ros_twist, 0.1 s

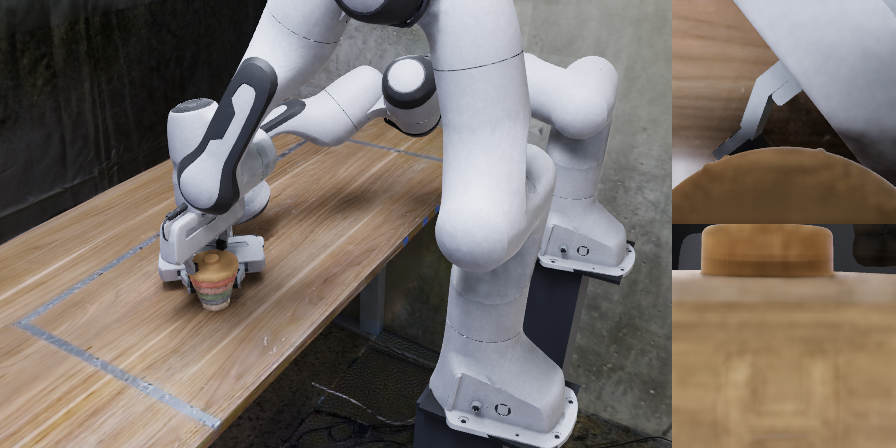R 507 270 36, -64 74 -21, 75 66 0, 68. L 504 281 108, 2 0 -100, 6 -100 0, 75. Camera -216 1042 757, 44 -75 -50, -86 -51 0

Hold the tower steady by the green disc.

right_twist: {linear: {x: 0.000, y: 0.000, z: 0.000}, angular: {x: 0.00, y: 0.00, z: 0.00}}
right_gripper: {position: 0.078}
left_twist: {linear: {x: -0.068, y: -0.005, z: 0.126}, angular: {x: 0.00, y: 0.00, z: 0.00}}
left_gripper: {position: 0.078}
